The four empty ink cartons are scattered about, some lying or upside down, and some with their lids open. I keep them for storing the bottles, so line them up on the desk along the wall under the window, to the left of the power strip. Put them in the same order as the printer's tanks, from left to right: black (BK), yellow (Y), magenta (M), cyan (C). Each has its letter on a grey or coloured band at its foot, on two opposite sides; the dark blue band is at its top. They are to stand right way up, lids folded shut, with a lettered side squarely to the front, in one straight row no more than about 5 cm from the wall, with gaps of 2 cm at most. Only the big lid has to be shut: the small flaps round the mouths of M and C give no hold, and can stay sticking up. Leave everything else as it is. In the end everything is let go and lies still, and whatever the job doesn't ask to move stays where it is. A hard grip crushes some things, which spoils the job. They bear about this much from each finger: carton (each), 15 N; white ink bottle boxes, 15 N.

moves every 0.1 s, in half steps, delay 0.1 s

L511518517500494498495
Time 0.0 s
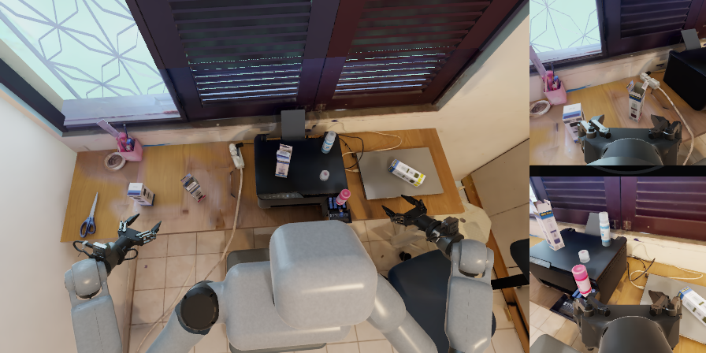C567 R617754335461558572588502547090e625720192 L397754318526560576595498470089e408721179

L520536532500488494495
L546564552497484488493e479496516
L557582566495476486493e466494528
L572592561491474483493
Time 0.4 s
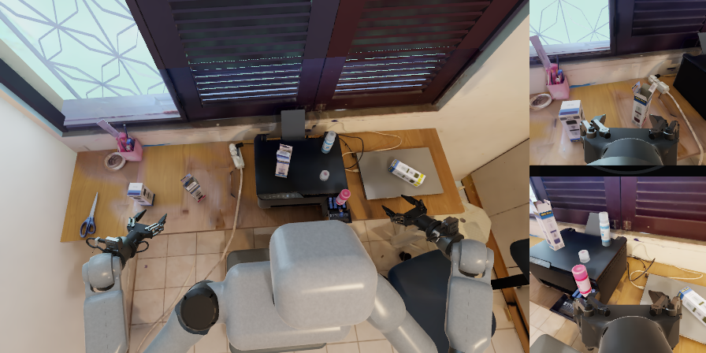C567 R617754335461558572588502547090e625720192 L400764327518559579598493483083e405722182

L574590560491472481493
L574582558489470481493e439512570
L574578554487468483495e419488594
L573576544483466489500
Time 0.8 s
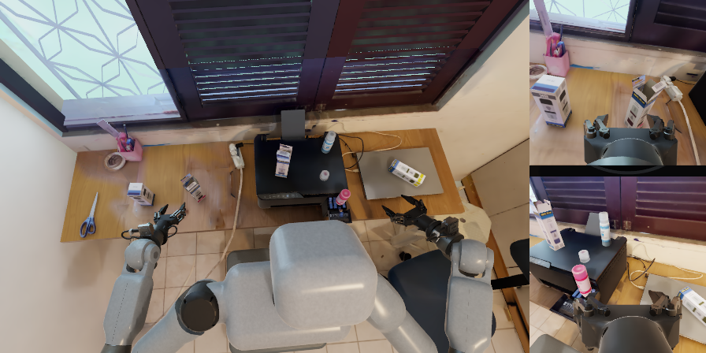C567 R617754335461558572588502547090e625720192 L412781340505562578598480509074e395725196

L571572539481464491500
L568558535480462497500
L558550526478460502500
L527540510475448518500e526262907
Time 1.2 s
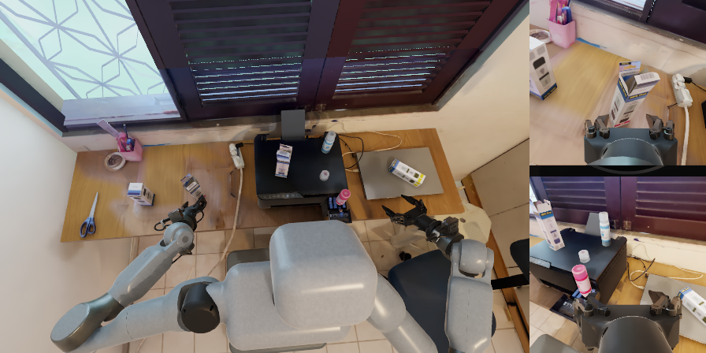C567 R617754335461558572588502547090e625720192 L426793349491571570590475536073e379714234

L535542511472440530500e595364894
L564532509478452526500e621458818
L568522503484464521500e617504713
L532508504493486510500
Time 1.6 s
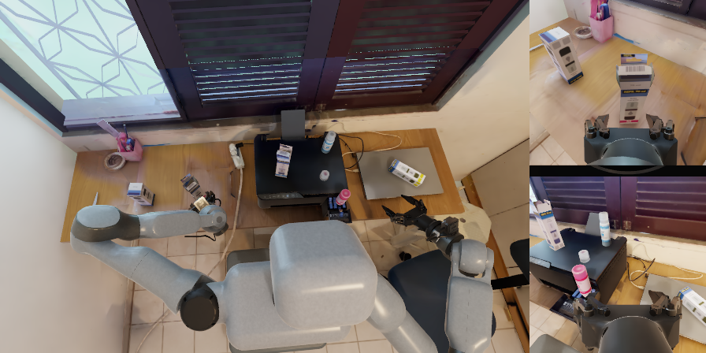C567 R617754335461558572588502547090e625720192 L429798350457575550573497568073e388687291

L505502508
hold
hold
hold
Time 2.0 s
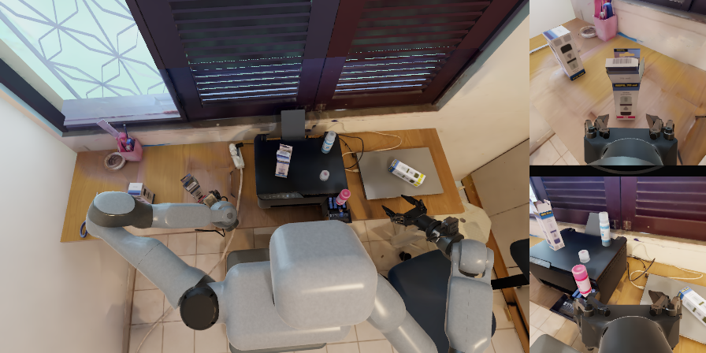C567 R617754335461558572588502547090e625720192 L432799350453575547571500571073e394688300

hold
L492514505
L481528511
L466546520500498502500
L462558529
L464550527500498500495e487544491
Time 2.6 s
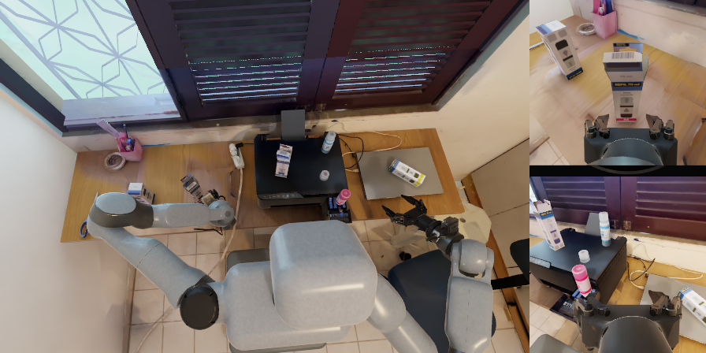C567 R617754335461558572588502547090e625720192 L428806354453575547571500571073e393692300

L470536522500498500495e485540485
L487518513500498500493
L498504506500498500493
L500500502500500500493
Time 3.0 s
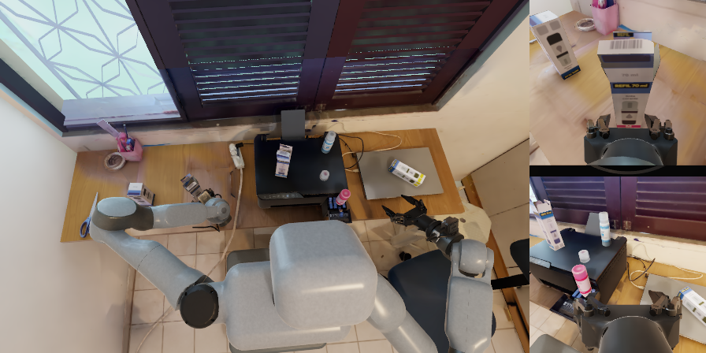C567 R617754335461558572588502547090e625720192 L423812357453575546570500572066e391698299

L500500500500500500493
L502500500500500500493
L502500500500500500493
L500500500500500500493
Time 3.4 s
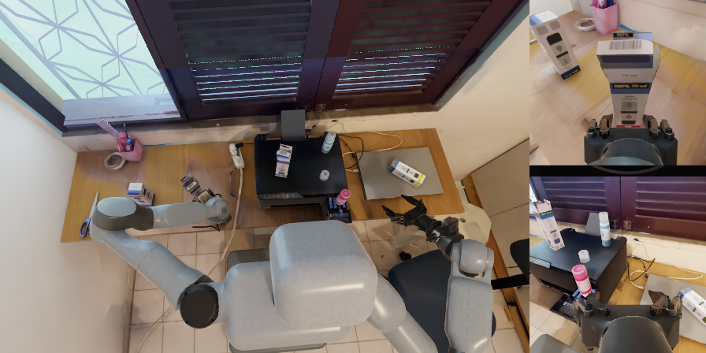C567 R617754335461558572588502547090e625720192 L423812357453575546570500572057e391698299

L500498500500500500493
L500498500500500500493
L500500500500500500495
hold
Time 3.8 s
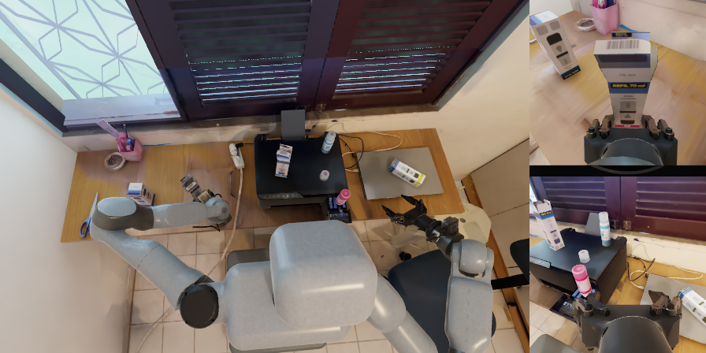C567 R617754335461558572588502547090e625720192 L423812357453575546570500572051e391698299

R476496504498494506495 L500492500500500500495
R453494511495490512495 L500484500500500500506
R414488518491482519493e545456537 L502476500
R384484521488478525493e560444553 L502470500
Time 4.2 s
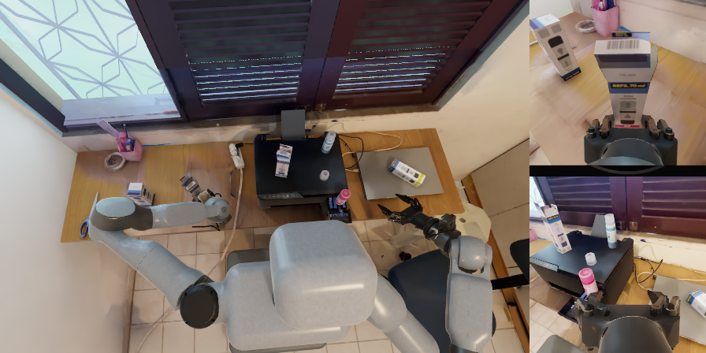C567 R610753337453556568586509551085e628719195 L423810357452575546570500572051e391697298

R368492518486476523493 L504468502502502500500e486496479
R360492518486476521494 L508468505504504500500e486498479
R356490515489478519500e557470576 L519476513506512498500
R356490515491480517500e554460582 L528480524510520501500
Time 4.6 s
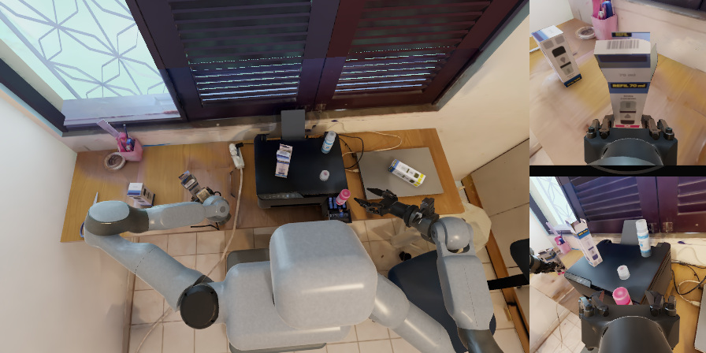C567 R584749341435552556574528560077e639713207 L424804359454574549572499570051e389695295

R357502507487482513500 L532486526514522501500
R355500505489482509500 L538488527514524501500
R351498505491484507500e546476614 L538488527514526501500
R351498505494486506500e540472631 L538488529516526501500e489524485
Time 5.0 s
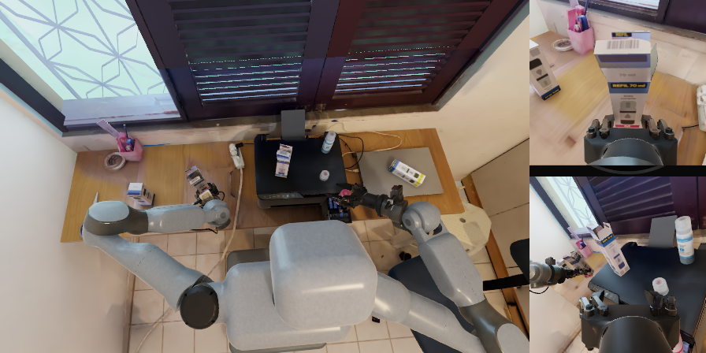C567 R557748345426549546566539564076e649708226 L431800365463568564582493556051e389695294

R352510501492486499500 L534490527516524501500e485532481
R352510501492486497500 L536494525514524501500
R349510503494486496500 L538490529514524501500
R349512505496486494500 L536490529514524501500e491522485
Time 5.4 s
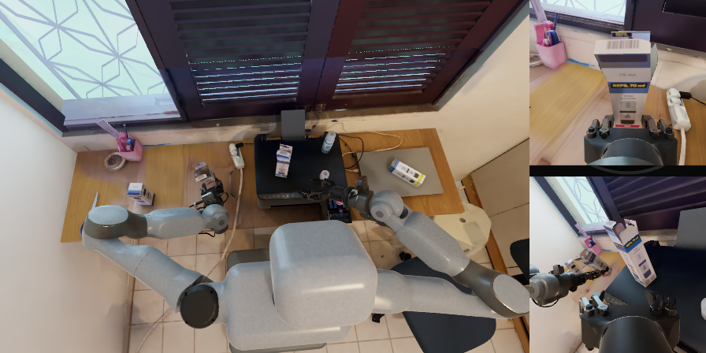C567 R530750348424551540563543565076e654705255 L439797372475558577591487538051e387699292

R349516507497488490500 L534490531514524503500e487528481
R351520511497488488500 L530492528514524501500
R350520515497488484500 L534490531516524501500
R354524519497490482500 L530492530516522503500
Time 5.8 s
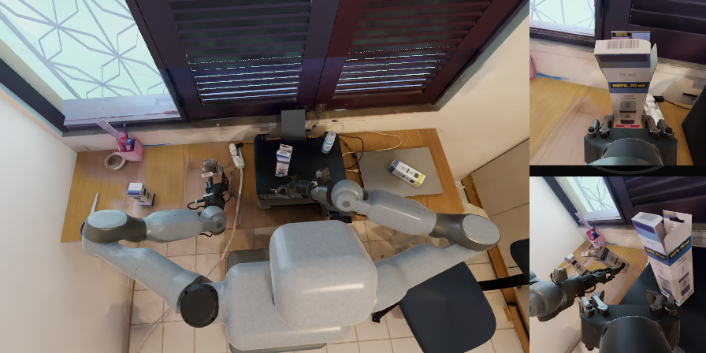C567 R503754353427559535564540566076e644704295 L448793379491549587597485519051e385702290

R354526523500490478500 L526494524512520501500e495518490
R358532528500490476500 L517496517508514501500e491520483
R359536534500490474500 L505498510504506500500
R365542536500492470500 L502500504
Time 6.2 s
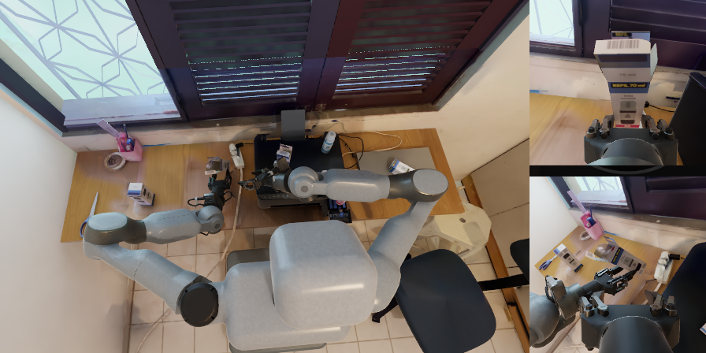C567 R476761360437571531567530568076e616700328 L453792384502541591599485505051e385705289

R387534532502492476500e339454564
R410526523501494480500e371454537
R457514517503498488500
R482502503
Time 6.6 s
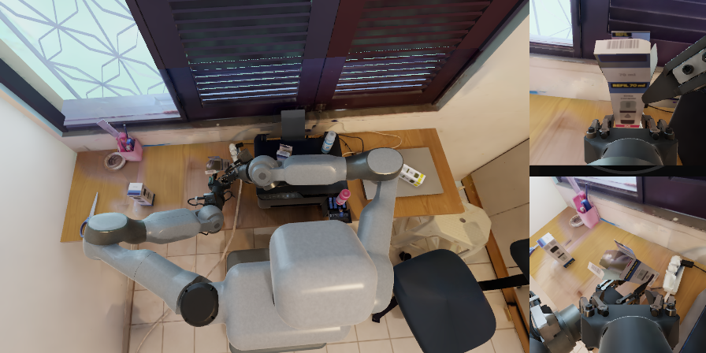C567 R457768366448580529569519570076e588693340 L453792384502541591599485505051e385705288

hold
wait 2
R498494506
R495490510
R493484514498500500500
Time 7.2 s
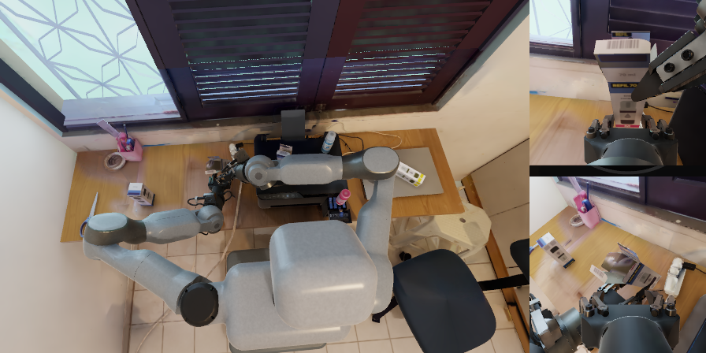C567 R456768367448580530569518570076e585692341 L453792384502541591599485505051e384705288

R489478515e484466499
R490476521e484462497
R494478526
R496486526
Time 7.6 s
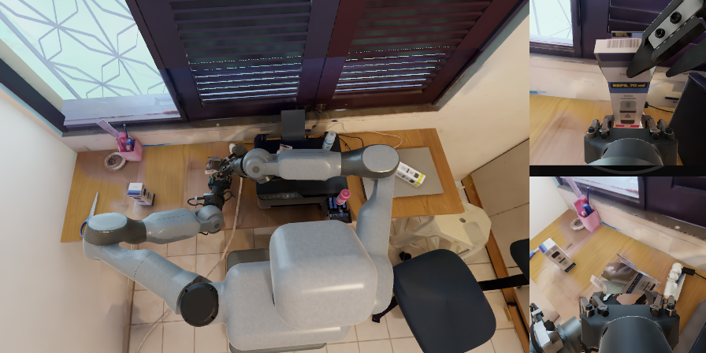C567 R455764370448580529568519570076e583688340 L453792384502541591599485505051e384705288

R496490526
R498494528e488474497
R500498530e486472495
R502502532
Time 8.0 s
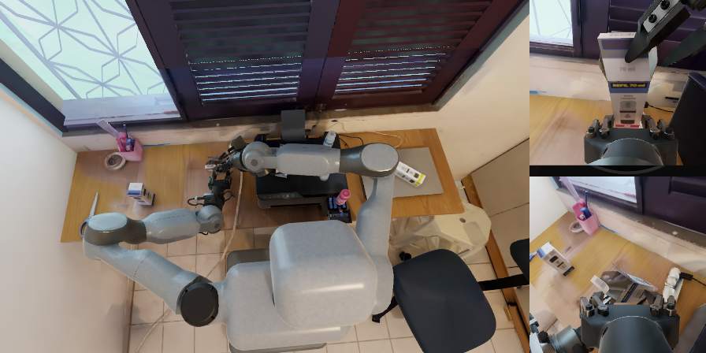C567 R454763375448580528568520570076e582685340 L453792384502541591599485505051e384705288

R502508528
R502516524
R503524520e488490499
R503524512e486484499
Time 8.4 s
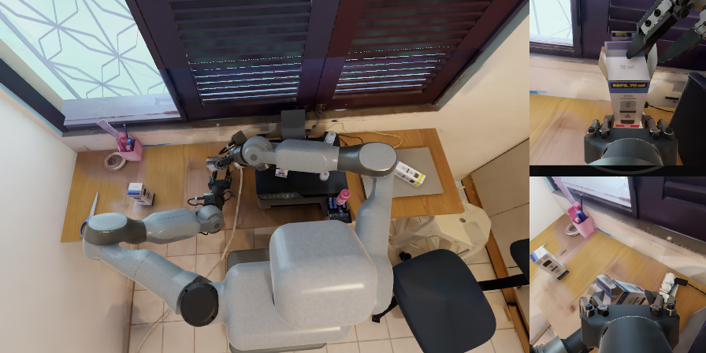C567 R454764381448580529568519570076e581684340 L453792384502541591599485505051e384705288

R503514512
R503508508
R504508504
R506508502
